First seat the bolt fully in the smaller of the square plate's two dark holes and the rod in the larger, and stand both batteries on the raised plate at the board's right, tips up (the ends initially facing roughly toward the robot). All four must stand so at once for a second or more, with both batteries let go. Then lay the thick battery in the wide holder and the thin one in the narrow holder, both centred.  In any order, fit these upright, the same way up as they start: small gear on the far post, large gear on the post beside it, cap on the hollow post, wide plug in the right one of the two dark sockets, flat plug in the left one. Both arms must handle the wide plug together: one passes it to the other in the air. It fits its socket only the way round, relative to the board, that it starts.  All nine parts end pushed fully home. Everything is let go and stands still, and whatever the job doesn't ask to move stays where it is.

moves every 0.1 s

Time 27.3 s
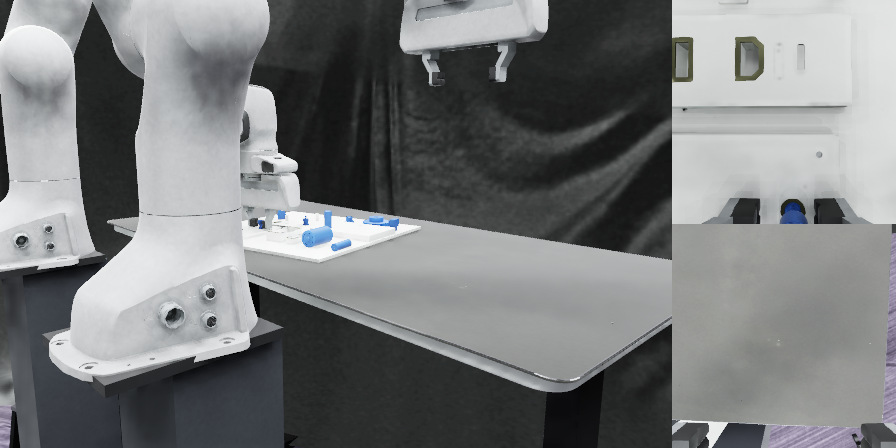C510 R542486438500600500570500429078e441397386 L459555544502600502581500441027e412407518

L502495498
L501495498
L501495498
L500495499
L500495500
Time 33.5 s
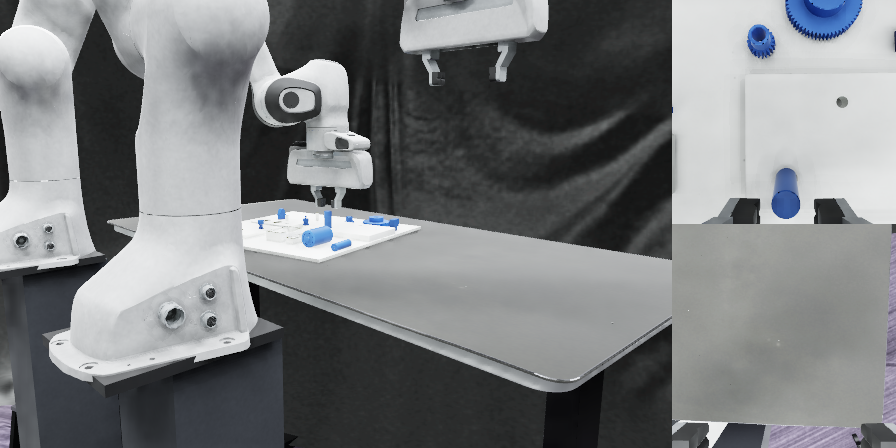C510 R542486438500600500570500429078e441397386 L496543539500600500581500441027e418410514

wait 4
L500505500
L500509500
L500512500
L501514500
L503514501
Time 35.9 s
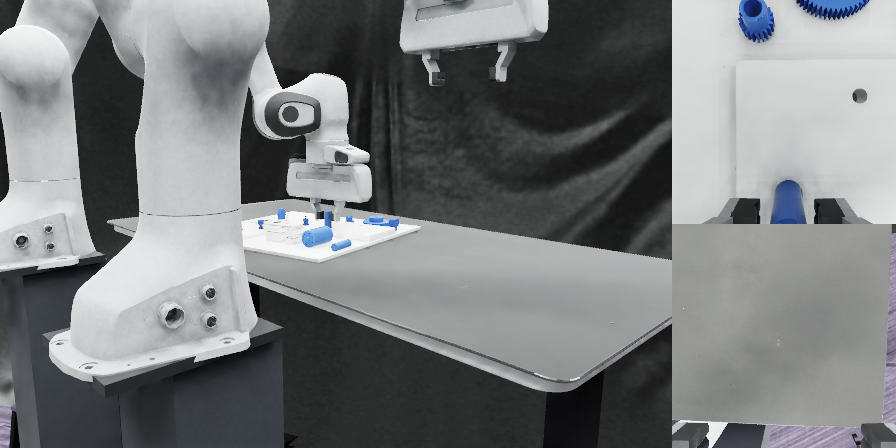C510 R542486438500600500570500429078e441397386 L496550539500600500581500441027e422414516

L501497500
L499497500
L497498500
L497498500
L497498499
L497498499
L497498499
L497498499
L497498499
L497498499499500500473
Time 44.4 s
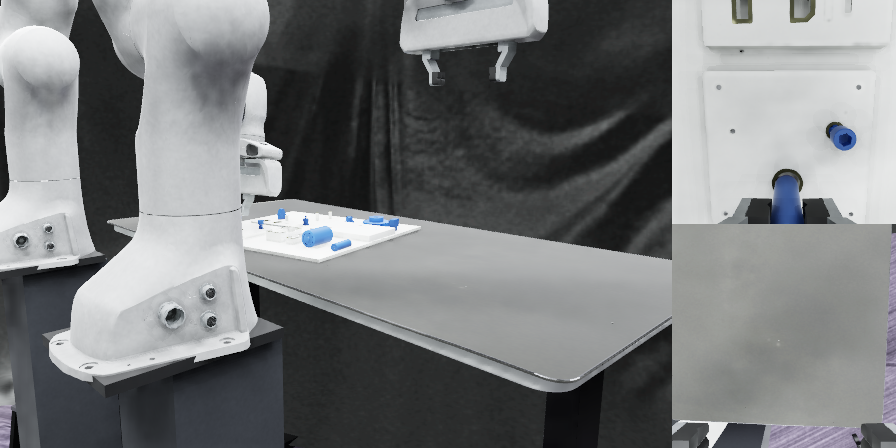C510 R542486438500600500570500429078e441397386 L448547541492599489581499441015e401401514

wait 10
L502501500
L503501500
L503501501
L504501502
L504501502
L504501503
L504501503
L503502503
L503502503
L502502502
L502502502
L502502502
L502502502
L502502502
L502502502
L502502502
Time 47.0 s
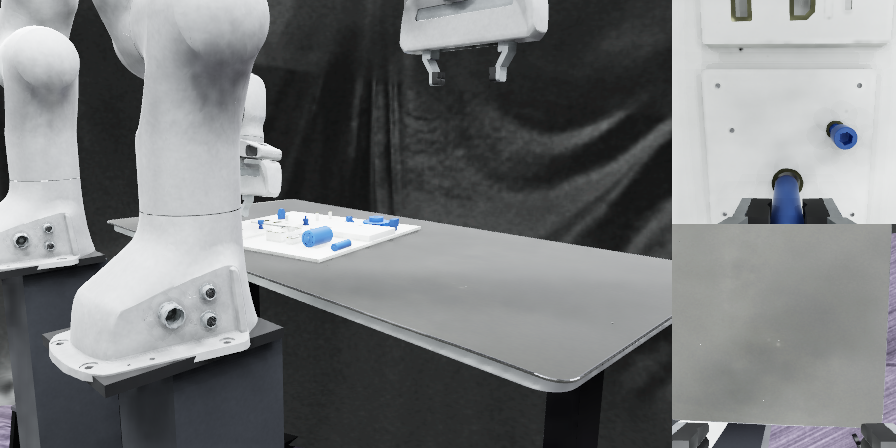C510 R542486438500600500570500429078e441397386 L448548541493599489581499441015e401401514

L502501503
L502501502
L501501502
hold
hold
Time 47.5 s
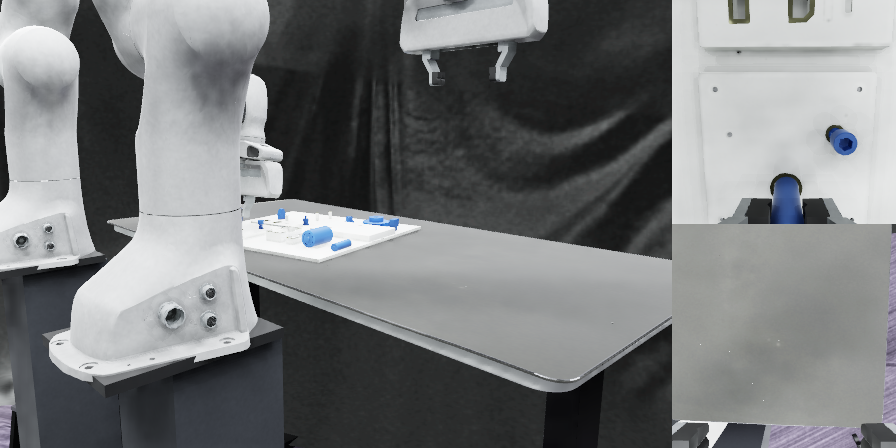C510 R542486438500600500570500429078e441397386 L449548541493599489581499441015e402401514

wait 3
L499499500501500499490
L498499498
L498499498504500498490
L497499497505500497490
L497499497507500495490
L497498497508500495490
L497498497508500495490
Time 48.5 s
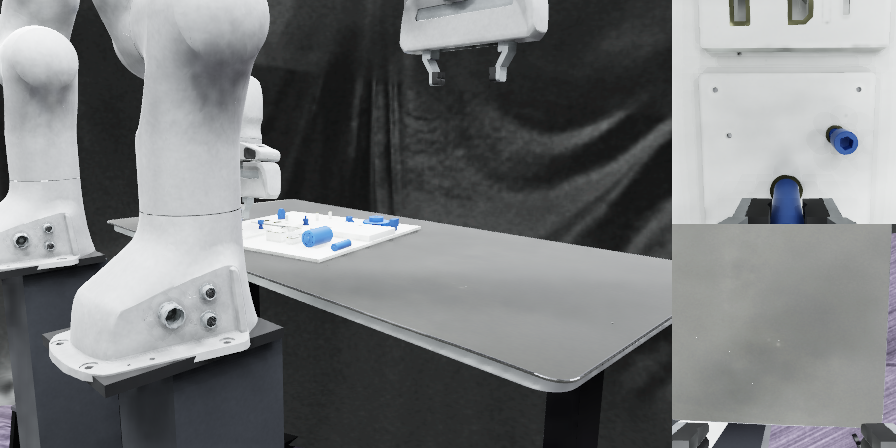C510 R542486438500600500570500429078e441397386 L448549541496600493581499441015e402401514

L497497497508500496490
L498497497507500496490
L498497497506500496490
L498497498505500497490
L498498498503500498490
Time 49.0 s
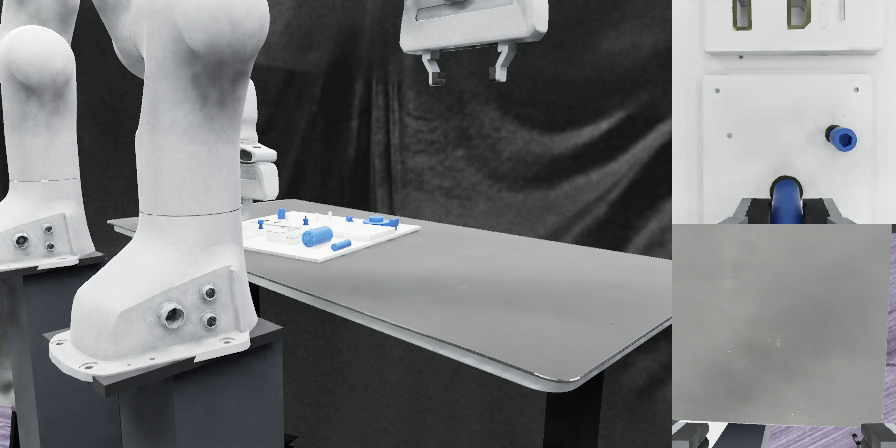C510 R542486438500600500570500429078e441397386 L448549541500600498581499441015e403401513

L498499498
L499499499
L499500499
L499501499
L499501499
L499502499
L499501499
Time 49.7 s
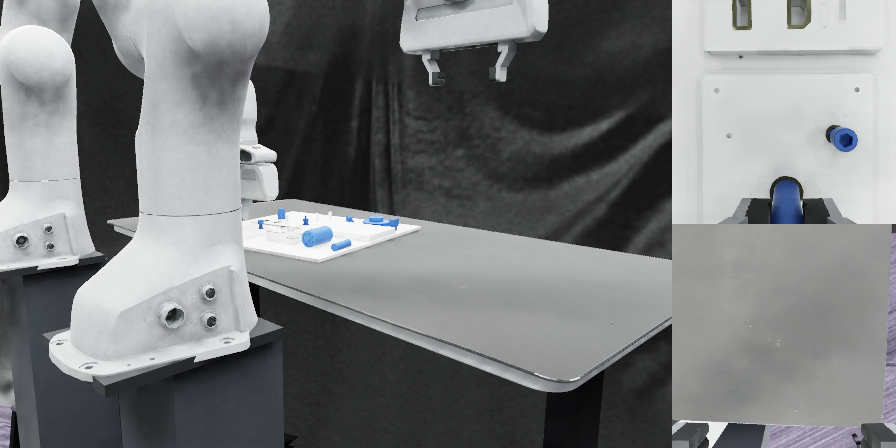C510 R542486438500600500570500429078e441397386 L448550541500600499581499441015e403401513

L499501499
hold
hold
hold
hold
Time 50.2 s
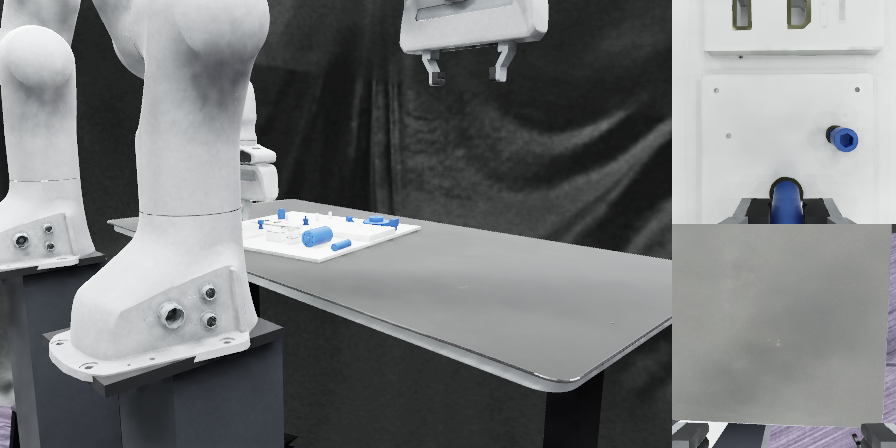C510 R542486438500600500570500429078e441397386 L448550541501600500581499441015e403401513

hold
hold
hold
hold
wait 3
L499499499500500500516
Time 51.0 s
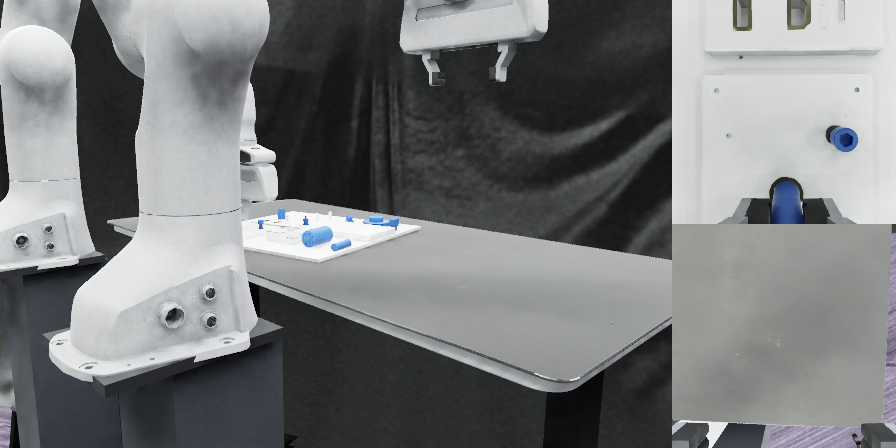C510 R542486438500600500570500429078e441397386 L448550541501600500581499441015e403401513

L499499499500500500516
L499499499500500500515
L498500499
L498500499
L498500499
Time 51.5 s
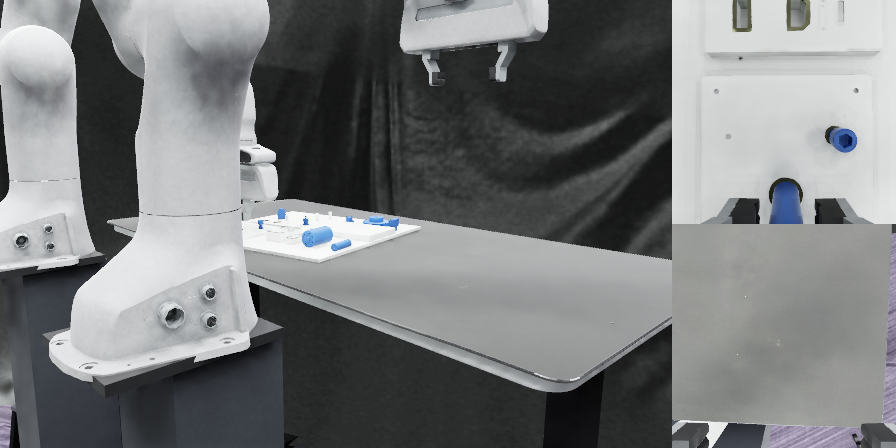C510 R542486438500600500570500429078e441397386 L448550541501600500581499441028e403401513

L498500499
hold
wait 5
L500486500
L500474500
L512461492501499499500
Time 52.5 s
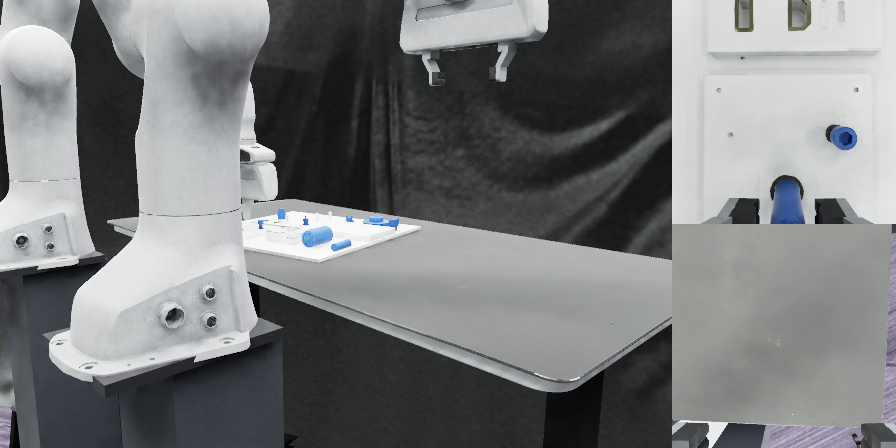C510 R542486438500600500570500429078e441397386 L448548541501600500581499441028e402401512

L524450483502499498500
L534457473503499496500
L540469466504500496500
L541483464504500496500
L532493472
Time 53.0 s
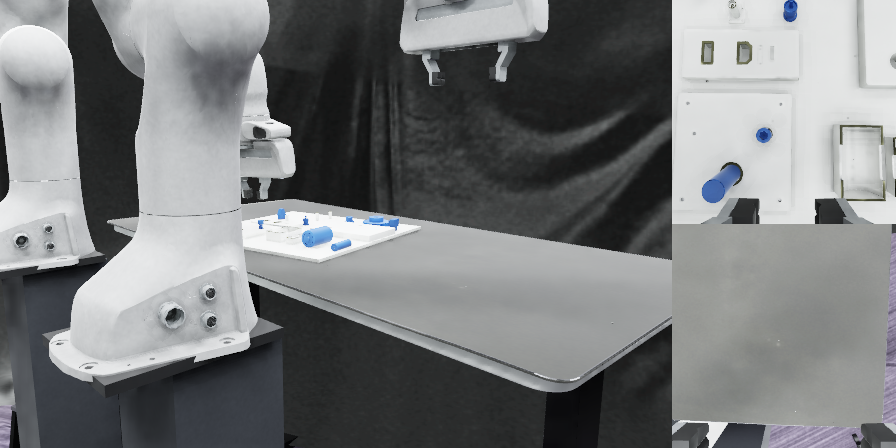C510 R542486438500600500570500429078e441397386 L459537532506600505581498442028e394397504

L534497476502499498500
L539499477502499497500
L545501474503499496500
L540503478502500497500
L541506477502500497500
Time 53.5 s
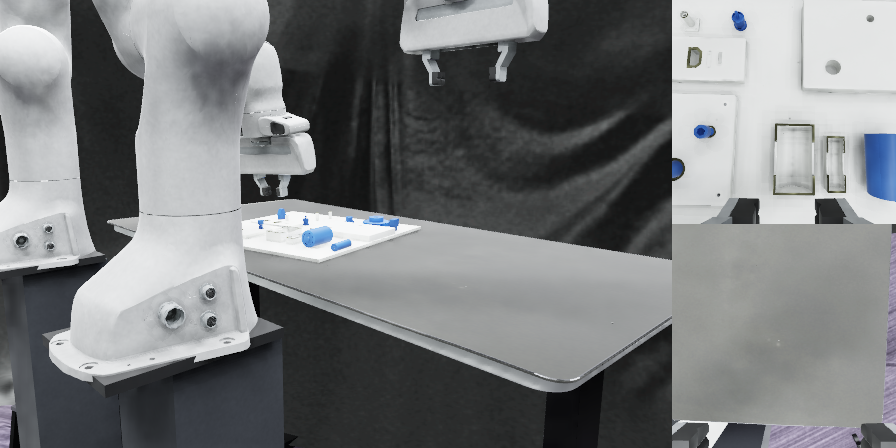C510 R542486438500600500570500429078e441397386 L471535523511599509582496443028e397397503

L543507478502500497500
L547507477503499497500
L541507481503499498500
L542507480503499498500
L544506479504499498500
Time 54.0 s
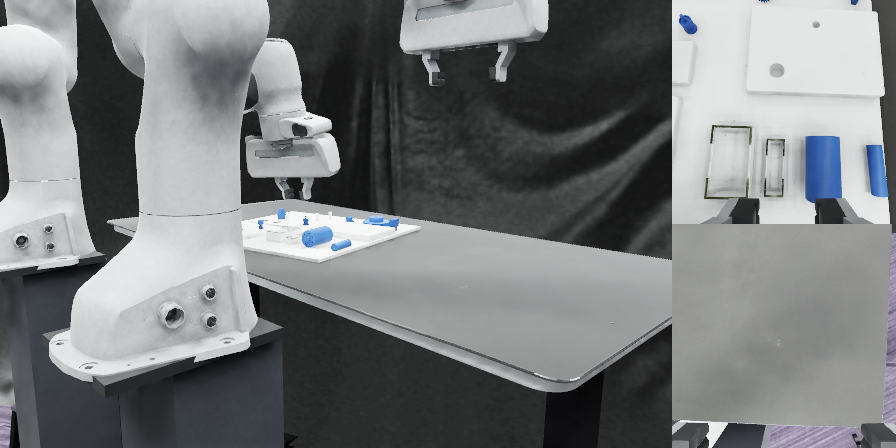C510 R542486438500600500570500429078e441397386 L483535515515598512582494443028e404400501

L547505477505499497500
L541505482504499498500
L542507481508499499500
L542509481512499499500
L541509483514499499500
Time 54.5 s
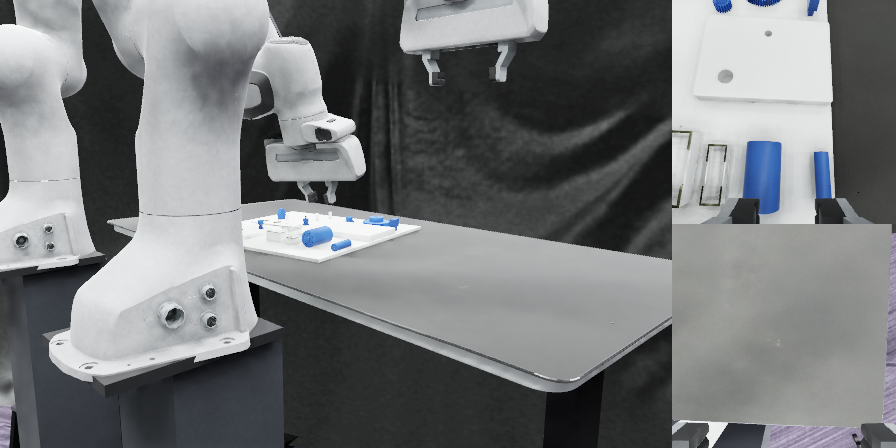C510 R542486438500600500570500429078e441397386 L493536507519597518583494444028e411403498

L535518486511499500500
L527524492508499500500
L520528498506500501500
L515524503505500501500
L514520503504500500500
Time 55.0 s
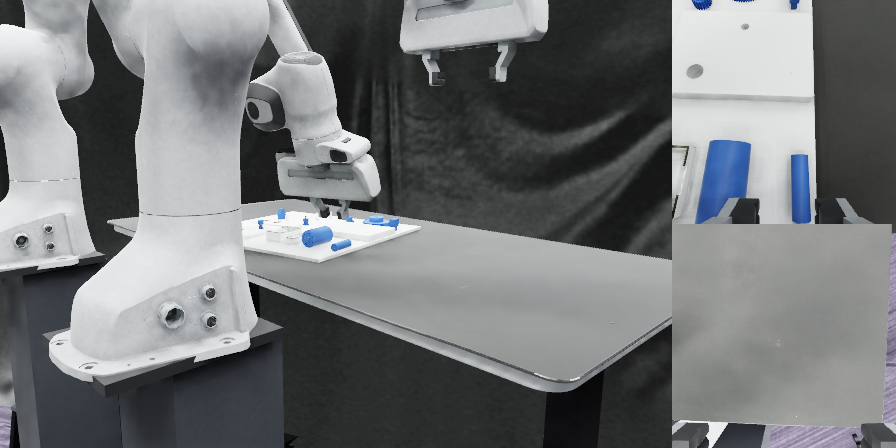C510 R543486438500600500570500429078e441397386 L499543503518595526583500444028e420408493

L514515501
L513513500
L513512499
L512512499
L512512499
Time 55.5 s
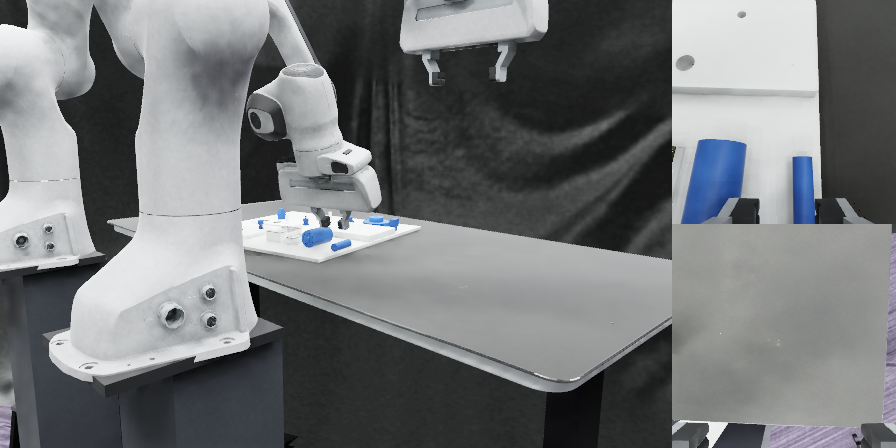C510 R543486438500600500570500429078e441397386 L500548504518595527583500444028e423411492

L512511499
L513508499
L513505499
L513503499
L513502499
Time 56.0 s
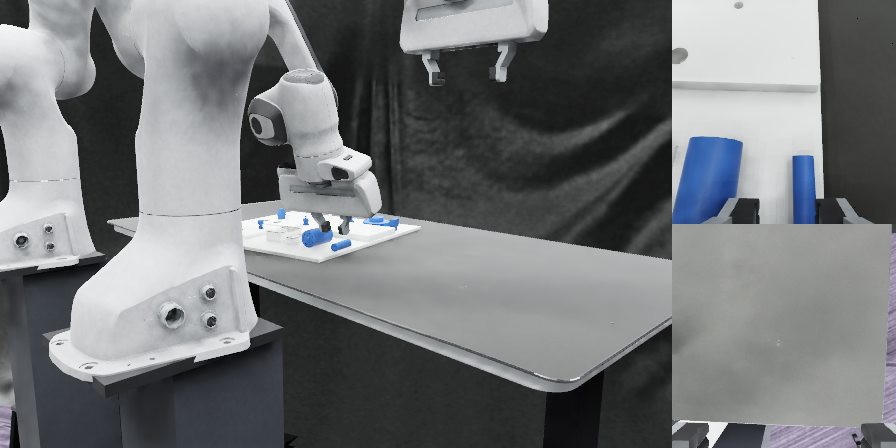C510 R543486438500600500570500429078e441397386 L500550504518595527583500444028e425412491

L512502499
L510502499
L507502499
L504502500
hold
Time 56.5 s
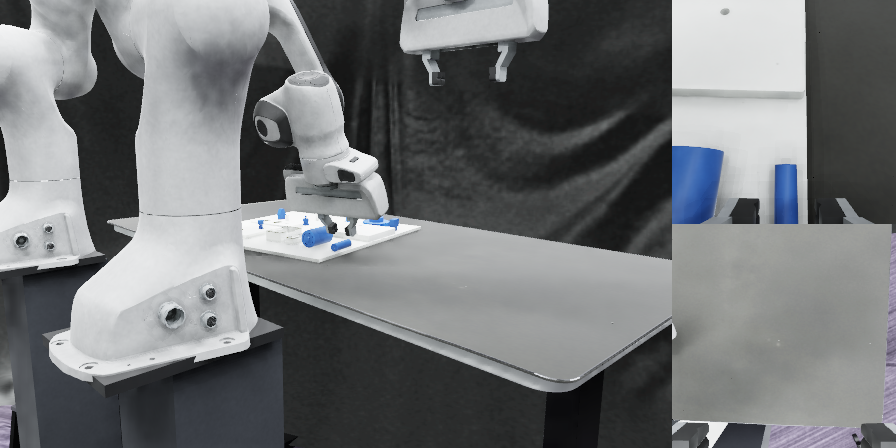C510 R543486438500600500570500429078e441397386 L503550503519594529583500444028e427414490

hold
L498499501
L498498500
L498498500
L498498499
L498498499
L498498499
L498498500
L498498500
L498503500
L498507499
L498510499
L498513500
